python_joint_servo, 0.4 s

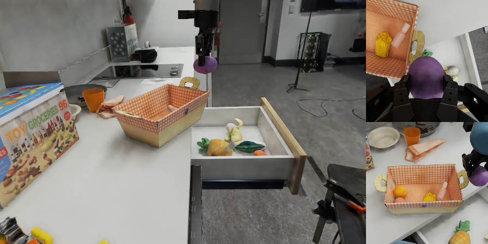R joints -218 -63 65 -93 -87 -40, 632 -310 378, 4 4 -100, 3 -100 -4, 46. Camera 379 456 557, 36 -81 -45, -92 -39 -4
arm.servo_j([-3.808, -1.092, 1.136, -1.618, -1.518, -0.699])
arm.gripper.move(0.046)

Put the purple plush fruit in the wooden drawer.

arm.servo_j([-3.987, -1.046, 1.301, -1.877, -1.422, -0.867])
arm.gripper.move(0.005)
